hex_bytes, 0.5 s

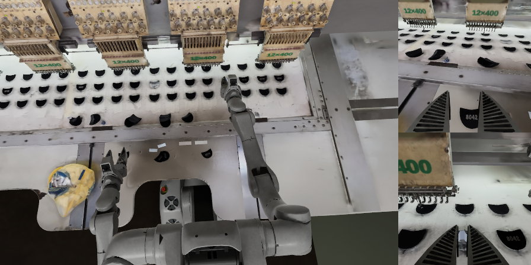R 151 1186 759, -5 54 84, 100 0 6, 16. L -387 1160 342, -16 57 80, 98 -1 20, 56. Camera 1214, 0 94 35, 100 0 0

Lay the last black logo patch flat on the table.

7F78017FB800800800E6B80080080080080080086D
